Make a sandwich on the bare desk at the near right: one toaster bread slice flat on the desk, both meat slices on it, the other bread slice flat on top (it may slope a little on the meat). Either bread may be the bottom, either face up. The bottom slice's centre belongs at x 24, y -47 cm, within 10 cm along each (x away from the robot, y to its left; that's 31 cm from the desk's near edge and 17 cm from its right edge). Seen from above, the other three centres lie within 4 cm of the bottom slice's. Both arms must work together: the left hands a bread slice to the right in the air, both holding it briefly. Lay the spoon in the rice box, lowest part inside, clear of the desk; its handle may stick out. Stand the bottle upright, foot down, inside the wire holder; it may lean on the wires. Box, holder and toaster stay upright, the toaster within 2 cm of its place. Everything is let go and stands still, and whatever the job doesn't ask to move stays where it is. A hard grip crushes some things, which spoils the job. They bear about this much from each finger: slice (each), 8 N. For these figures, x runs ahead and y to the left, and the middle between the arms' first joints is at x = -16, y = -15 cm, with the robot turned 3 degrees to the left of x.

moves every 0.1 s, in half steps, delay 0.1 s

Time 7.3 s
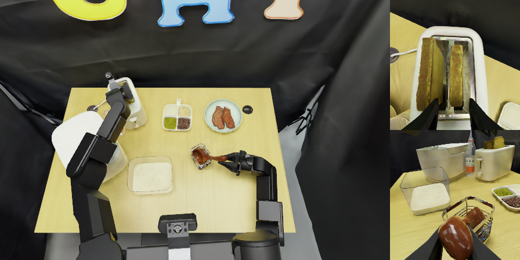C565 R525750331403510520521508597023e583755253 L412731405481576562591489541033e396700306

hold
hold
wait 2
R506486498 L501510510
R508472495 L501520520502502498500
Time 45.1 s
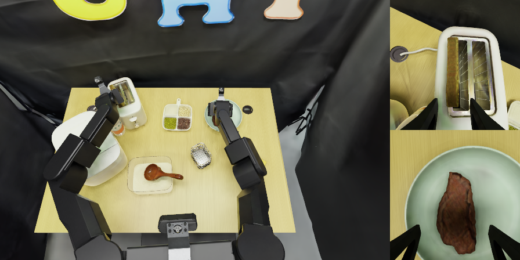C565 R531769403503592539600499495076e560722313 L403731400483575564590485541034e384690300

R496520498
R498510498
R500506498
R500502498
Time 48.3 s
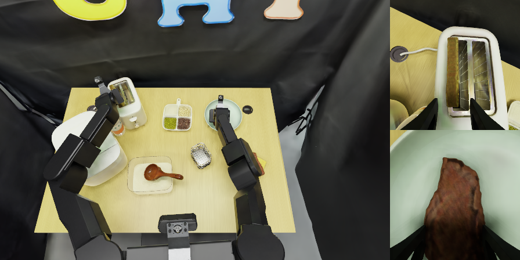C565 R531785402502593537600500496059e556724313 L403731400483575564590485541034e384690300

hold
hold
R502500500500500500508
hold
hold
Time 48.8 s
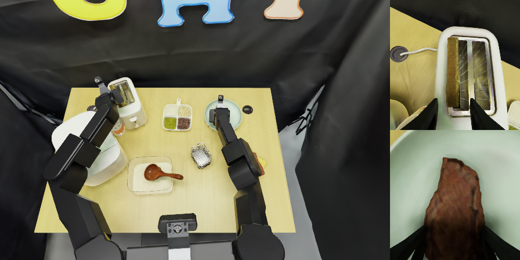C565 R531785402502593537600500496059e556724313 L403731400483575564590485541034e385690301

hold
R502484502506496500500 L493508518494502498500
R502468504514492501500 L484514533488502493500
R502430504520490501500 L471524546486496493500
R506404502518492501500 L466528552486496493500
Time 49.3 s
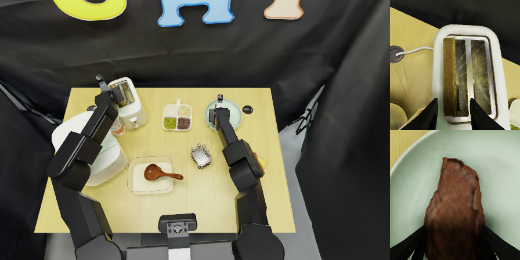C565 R530782402499591541600501499059e559725311 L402734404487578561591485538034e388689303

R516402479516488499500 L467540538490494495500
R524416448510486497500 L470542524494490498500
R540456415506486494500 L479532513496494498500
R547478403504486494500e586540420 L485522507498494498500
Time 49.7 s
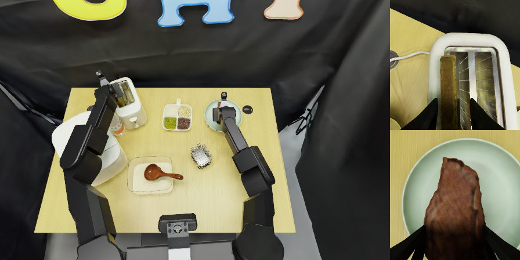C565 R534767395497589545600501505059e571729304 L399740411488581557591486539034e397688309

R543482397504484494500 L494510504500496498473
R539474400506484496500 L498504500498498498473
R543470401506484494500 L500504498498500496487
R545472401504484494500
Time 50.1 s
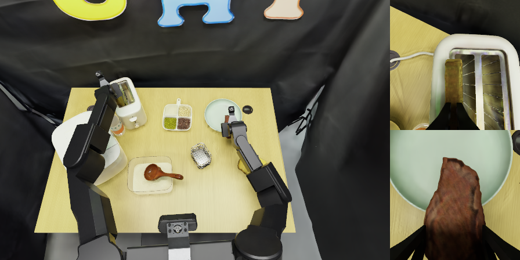C565 R544766375497590544599496514059e587734289 L398741412487581557590486541005e399688310

R541478397502484496500
R543478397502484494500 L496502500
R543478395502484494500e588456422
R543476395502484494500e588442422
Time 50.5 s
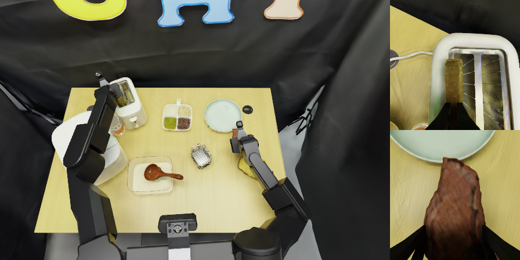C565 R554765355496591542597494523059e602732273 L398742412488582556590485541006e399688310

R545478397503482490500
R531490394498482496500
R524508421500488496500
R520526449502492496500
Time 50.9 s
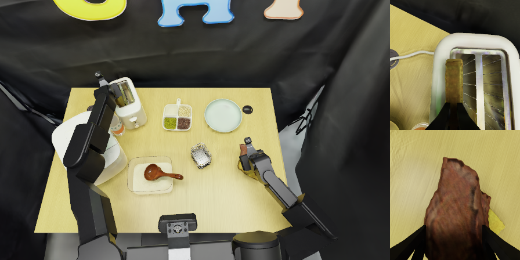C565 R563764335495591541594490532059e616722258 L398742412488582556590485541006e399688310

R504534472
R503530484
R502518496
R502518494
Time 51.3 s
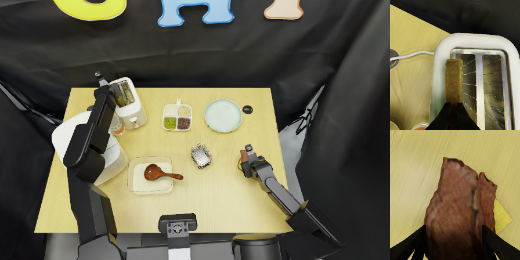C565 R564769331494591542593490534059e618721253 L398742412488582556590485541006e399688310

R501512492
R496508494
R496506494
R494504494
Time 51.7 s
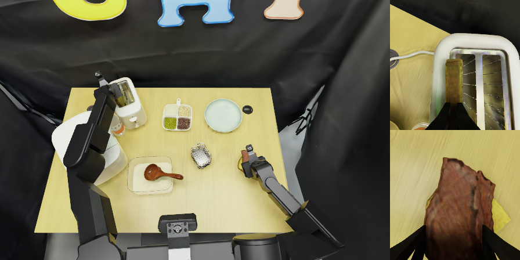C565 R565770331495591542594490534059e618721253 L398742412488582556590485541006e399688310

R494504494
R494504494
R494504494
R494502496
R496500498
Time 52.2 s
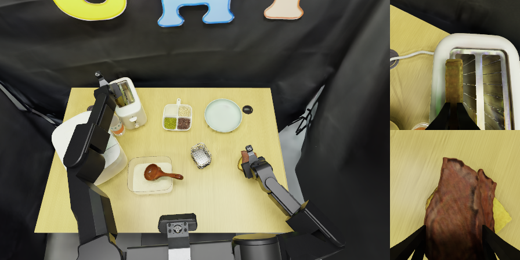C565 R565771331495591541593489534059e618721253 L398742412488582556590485541006e399688310

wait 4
R494518500 L498480498
R492536497 L494462498
R494548496 L494436500
R506552496 L484420497
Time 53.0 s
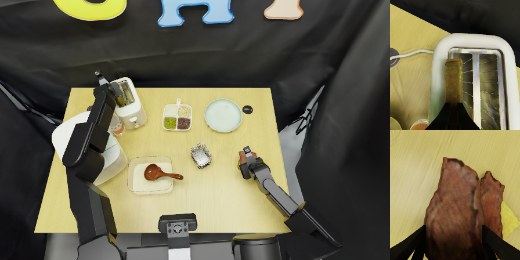C565 R562774331494590543593490535059e617723253 L398738412489583555590485541006e399686310

R510538501 L484414497
R510528499 L488418497
R508514503498502498514 L492434497
R508508503498502498514 L492446497504502504500
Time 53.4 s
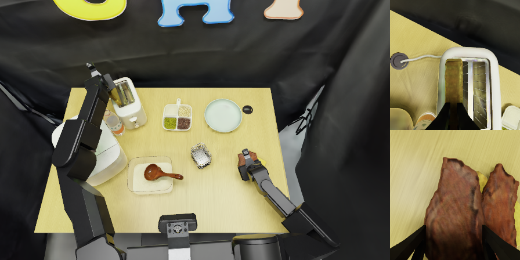C565 R562780330494591542593490535062e616725252 L396724411490583555589484542006e395679309

R506504502498502498508 L490464497
R508504503 L490476497
R506504504 L492486497
R506502502 L492492497
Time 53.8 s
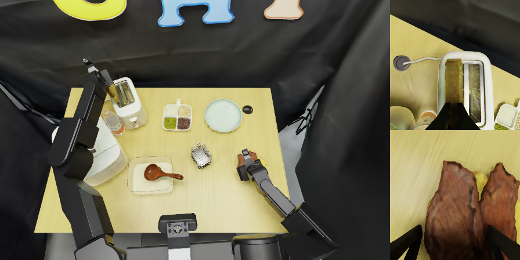C565 R563781330495591542593489535072e616726252 L396718411490582556590483541006e394676308

L492492499
L492492499
L492492499
L492494499
L494496500
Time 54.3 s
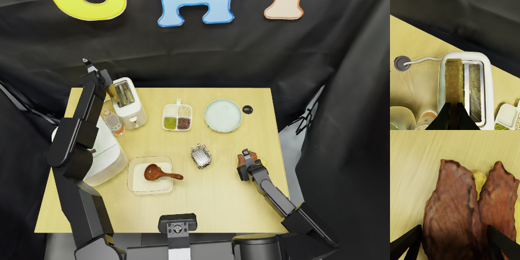C565 R563781330495591541593489535072e616726252 L395718411489582556590484541006e393676308

hold
hold
hold
hold
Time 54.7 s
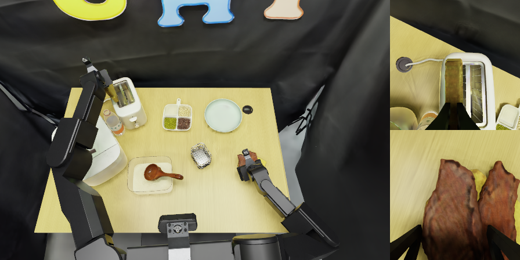C565 R563781330495591541593489535072e616725252 L395717411489582556590484541006e393676308

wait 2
R500484502504496500500 L513490489498502498500
R500468502508494499500 L525480480498504496500
R488434505520490495500 L555460464499512490500
R472406504530486494500 L580450449495518482500
R435400505542484495473 L612452448496524476500
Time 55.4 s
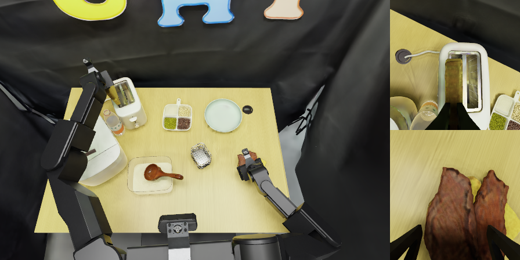C565 R562775331496588548592484537072e616725252 L400713404493584553590483539006e389675305

R409402510551484494473 L634460447494526470500
R382416500548480499486e449568506 L646476444492530467500
R372416501548478501500e435580509 L648484444490530467500
R386416502548484499500 L644492442488530467500
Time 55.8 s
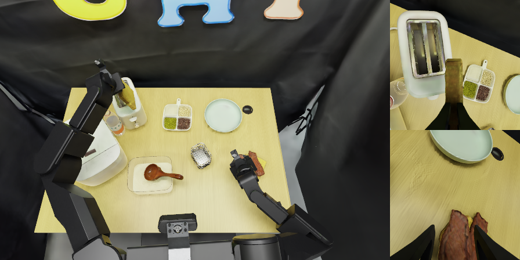C565 R547755336497564577585462535043e611731254 L423705394516586549591468526006e386675303

R390418502548484497500 L647502440486530467500
R387416506548482497500 L655502439486530467500
R391416506550482498500 L655496439488532467500
R393416507550484498500 L649494438488530467500
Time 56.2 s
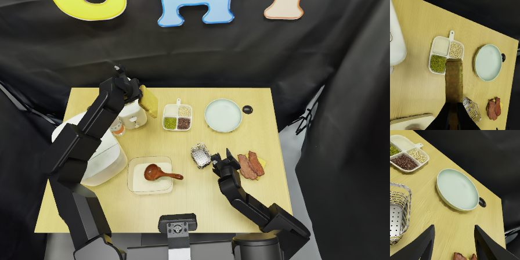C565 R527738338491532594579445526044e597744259 L448703383540583538587452513006e388679304

R397422507546486495500e420544530 L641494438486528467500
R405430509542486495500e424536533 L622496446486526471500
R415436512540488495500 L606498453488522475500
R429448511534490494500 L577500463489516481500
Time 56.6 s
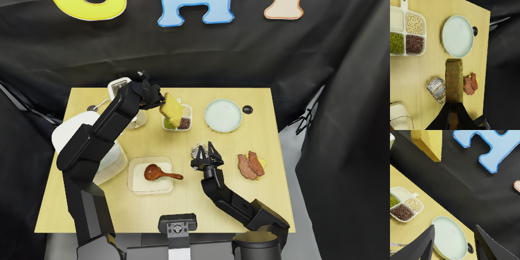C565 R507721339482497598575435512044e583751266 L472700374560576525578437503006e395685308

R439460510528492496500 L558502470491512485500
R456472505520496497500 L540502479493508487500
R468482506512496497500 L531504482493508489500
R480486503508496499500 L523506484492506493500e504500502
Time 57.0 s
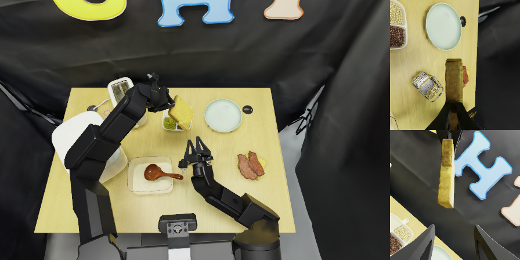C565 R496712341477479595572431503044e575753272 L480700370566573520574433500006e399688310

R488490501506498498500e488506501 L519506487492504493500e502498502
R492494499e488508495 L511506491494504498500
L511500491496504496500
R506500500 L511500493496502496500
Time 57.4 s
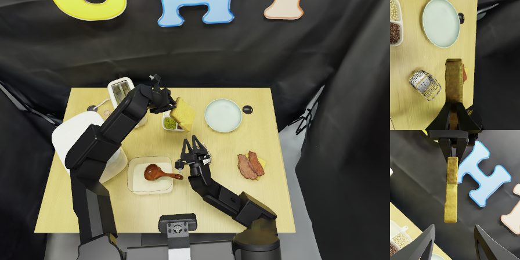C565 R493711341474476594571430502044e573753274 L481701369567572519573432500006e399688310

R506500500 L511500491496502496500
R506500500 L508500495
R504502500 L504500496
L502502498
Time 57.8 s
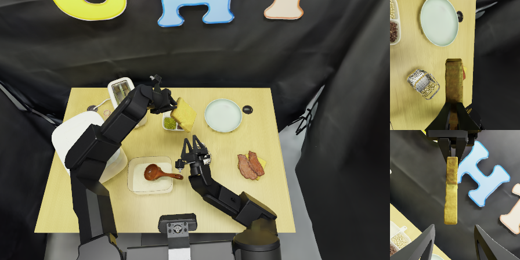C565 R493710341475476594571430501044e573753273 L482700369568571517572431500006e399688310

hold
hold
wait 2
R495498514
R490496529
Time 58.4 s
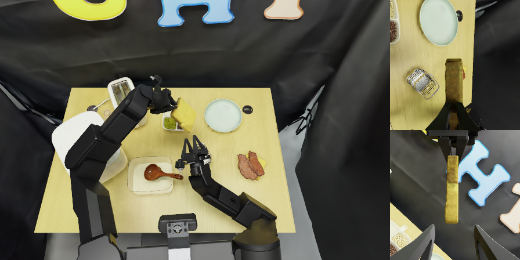C565 R493711341475476594571430501044e572753273 L482700368568571517572431500006e399688310

R485494547
R484484557
R488484551
R491488541
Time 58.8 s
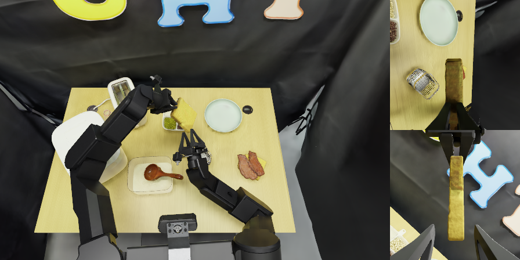C565 R491710349475476594571430501044e569752278 L482700368568571517572431500006e399688310

R494490528
R497490520
R499490512502500502464
R499492510502500502464
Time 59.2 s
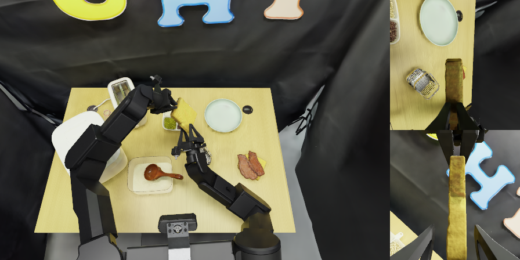C565 R490709353475476594571430501036e568751281 L482700368568571517572431500006e399688310

R498492506502500500479
R500492506
R498494506
R498494506
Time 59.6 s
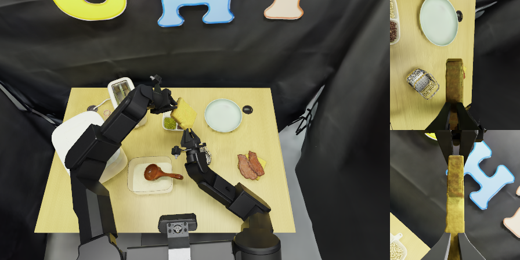C565 R490709353476476594572430501006e567751281 L482700369568571517572431500006e399688310

R498494504
R498494502
hold
hold
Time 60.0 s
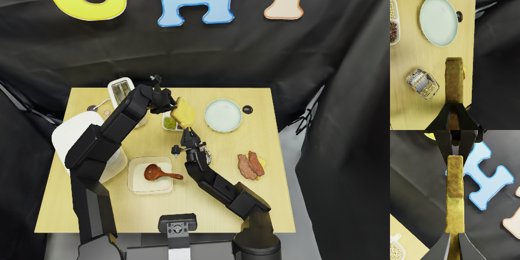C565 R490709354476475594571430500006e567751282 L482700369568571518572431500006e399688310

hold
hold
hold
L500500498500502500534
L500500500500502500534
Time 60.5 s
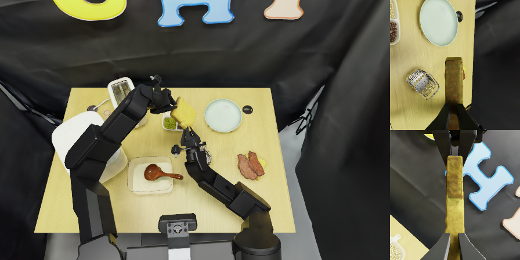C565 R490708354476475594571430500006e567751282 L482700368568571517572431500019e399688310

L500500502500498500520
hold
hold
hold
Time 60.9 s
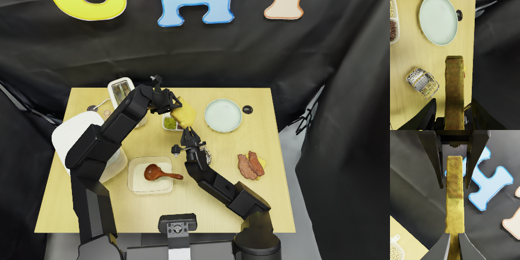C565 R490708354476475594571430500006e567750282 L482700368568571517572431500038e399688310

hold
L486488497
L474474494
R505506482 L442462494506498504521
R512512469 L410448496511494509521
R539530453497496492500 L382488502523484522512
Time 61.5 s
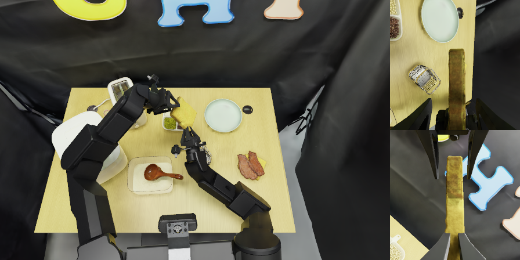C565 R490708353475475594572431500006e569750281 L477697367568572516573431500052e395686308

R566546446493496479500 L373532505532480534500
R597560455490498469500 L371564503531480542500
R603562463488494467500 L376572499529480540500
R611560468491496463500 L376568499531480540500
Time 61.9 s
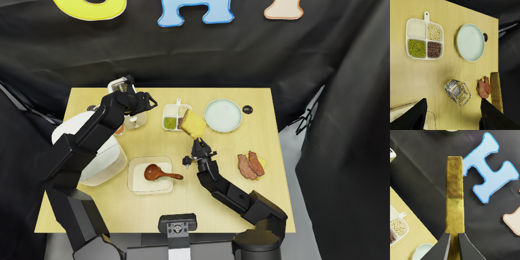C565 R502718345470485594561421508006e585747271 L452701369548578540585448499058e380683298

R616558472493498463500e621428426 L376564497531480540500
R610558472490496465500e607422425 L376564497529480538500
R612560472488498465500 L376564495527480538500
R614558472489496463500 L378564495525480538500
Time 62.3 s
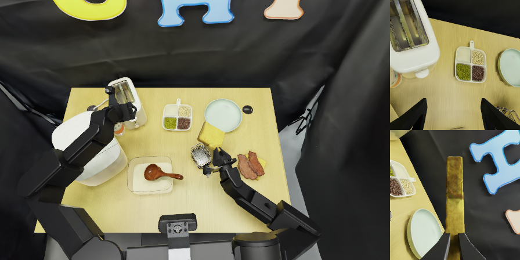C565 R523732339464501593540410516006e608733259 L428712371520575564596471504058e370685286

R614558474489496461500 L384560496525482538500
R614564476489498461500 L402552495522484532500
R616568478487498461500e551404463 L418546492516488527500
R616572478487498461500 L438530496513490521500
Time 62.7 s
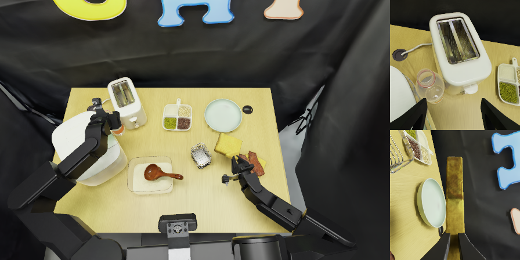C565 R542743334462516591517405524006e623713251 L407723371495564577599491513058e364689277

R616564480489500463500 L450522497509492517500
R599554485490500467500 L462512499509494513500
R585544488492498471500 L464510497505494510500
R561532490496498478500 L470506498501494508500
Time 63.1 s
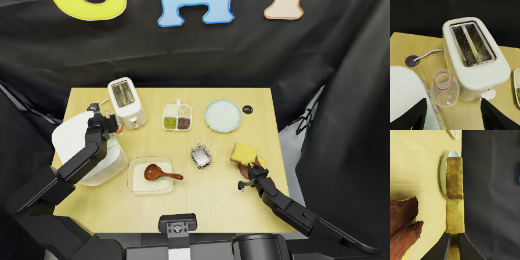C565 R561755330465531588498405532006e628699247 L402726371489558581599497515058e363691275

R549526491495498482500 L474500500502496506500
R533518492497498488500 L478498500504496506500
R528512494499500490500 L478500500502496506500
R518508495499500492500 L480500499502496506500
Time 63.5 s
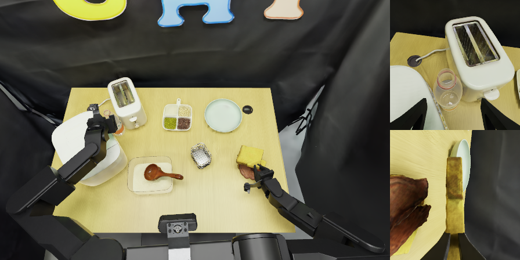C565 R567758329467535588490406534006e629694247 L401727371488558581599498516058e363691274

R514506495498498494500 L480500501502496506500
R510502497498498494500 L484502499
R512504497498500494500 L490504499
R510500497 L496502500
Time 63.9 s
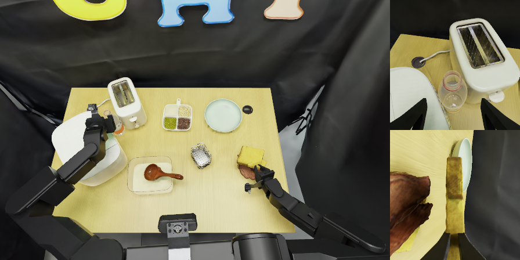C565 R568759329467536587489407534006e630694247 L399726371486557581598499518058e362691274

R508500497
R506504496
R502504496
R502502498
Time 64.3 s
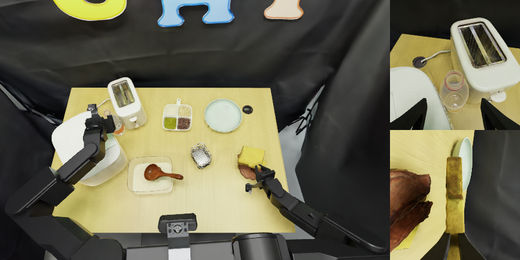C565 R569759329468536587488407534006e630693247 L398727371485557581598500518058e362691274

R502502498
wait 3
R500516496 L497510514500500500494
R500532494 L496520528500500500494
R501544492 L493530540
R495546492 L499538544
